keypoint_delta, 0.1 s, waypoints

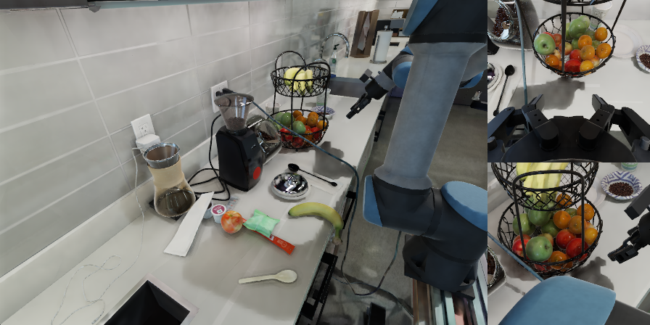R 435 411 971, -49 83 28, 51 1 86, 85. Camera 603, -3 55 83, 100 5 0

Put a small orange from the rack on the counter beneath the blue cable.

R464538585501497479443471501
